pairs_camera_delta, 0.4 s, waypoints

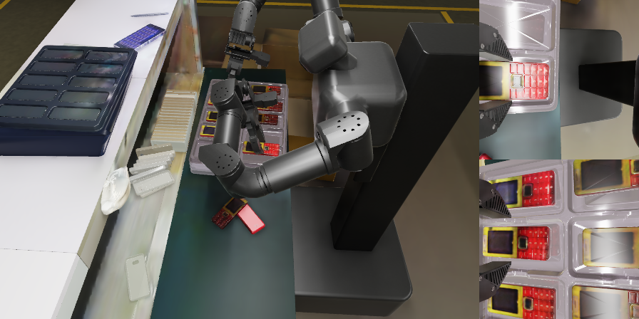R -53 -286 1446, -25 60 76, -12 76 -64, 61. L 77 -47 1251, 33 69 64, -12 71 -70, 55. Camera 1032, 0 -65 -76

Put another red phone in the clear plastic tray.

R: position x=+0 y=+0 z=+0 rotation rx=+0.0 ry=+0.1 rz=+0.0 grip=-1 | L: position x=-1 y=+21 z=+22 rotation rx=-0.3 ry=-0.1 rz=-0.1 grip=-18
